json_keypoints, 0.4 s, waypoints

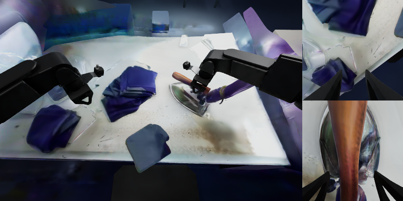R 608 -208 100, 1 0 -100, 81 -58 1, 76. L 482 275 194, 0 0 -100, -77 -64 0, 39. Base. Camera 218 25 636, 50 0 -87, 0 -100 0
{"right": {"points": [606.3, -208.5, 219.6, 568.9, -180.4, 99.2, 646.7, -236.0, 100.0]}, "left": {"points": [481.8, 275.6, 314.3, 459.1, 256.4, 194.3, 504.7, 294.4, 194.3]}, "base": [0.0, 0.0, 0.000]}

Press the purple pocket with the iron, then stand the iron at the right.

{"right": {"points": [606.1, -208.4, 209.6, 568.9, -180.3, 89.1, 646.7, -236.0, 90.1]}, "left": {"points": [481.7, 275.3, 315.1, 458.6, 255.5, 195.2, 504.3, 294.1, 194.9]}, "base": [-1.1, 0.5, 0.000]}
